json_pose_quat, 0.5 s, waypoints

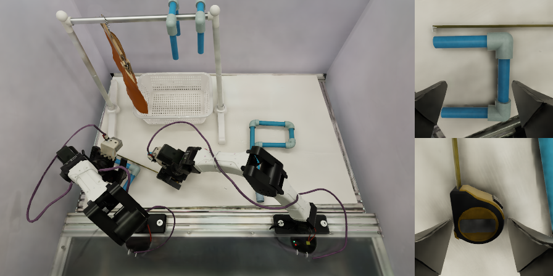R 187 170 19, 18 39 -90, 91 -41 0, 73. L 186 409 90, 56 -25 -79, -40 -92 1, 86. Camera -164 49 967, 49 0 -87, 0 -100 0
{"right": {"position": [0.187, 0.170, 0.019], "rotation": [0.119, -0.818, -0.531, -0.186], "gripper": 0.073}, "left": {"position": [0.186, 0.409, 0.090], "rotation": [0.071, 0.928, -0.190, 0.314], "gripper": 0.086}}

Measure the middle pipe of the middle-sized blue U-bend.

{"right": {"position": [0.187, 0.171, 0.020], "gripper": 0.034}, "left": {"position": [0.185, 0.409, 0.090], "rotation": [0.070, 0.928, -0.190, 0.314]}}
